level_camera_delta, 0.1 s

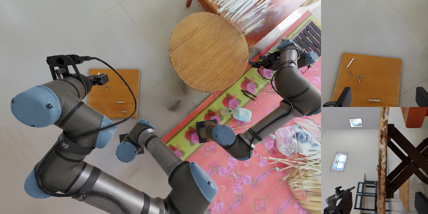R 738 825 403, -98 -5 18, -4 100 1, 84. L -243 527 162, -7 87 50, 99 0 13, 88. Camera 1081, 7 99 7, 100 -7 0

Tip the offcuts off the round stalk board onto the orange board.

R512500498500500500503
